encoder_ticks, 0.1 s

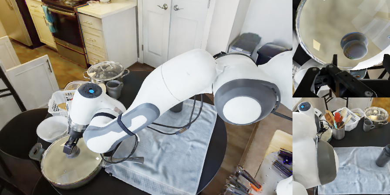R joints 22 61 5 -70 -7 155 4, 766 371 164, 36 18 -92, -44 90 0, 78. Camera 209 552 834, 50 -58 -64, -76 -65 -1
2303,2738,2101,1253,1968,3808,2092,78

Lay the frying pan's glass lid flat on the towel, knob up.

2301,2736,2101,1249,1968,3817,2092,78
